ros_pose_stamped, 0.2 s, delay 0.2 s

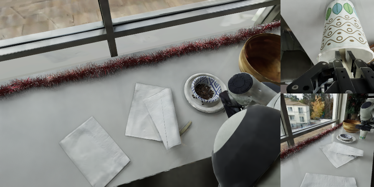R 423 -436 109, 8 -65 -75, 99 12 -1, 17. Camera 144 92 826, 45 -2 -89, -5 -100 1
pose: {position: {x: 0.4233, y: -0.4364, z: 0.1090}, orientation: {x: 0.619, y: 0.703, z: -0.235, w: 0.260}}
gripper: {position: 0.0172}

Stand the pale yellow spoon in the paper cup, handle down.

pose: {position: {x: 0.4265, y: -0.4383, z: 0.1046}, orientation: {x: 0.618, y: 0.705, z: -0.230, w: 0.262}}
gripper: {position: 0.0280}
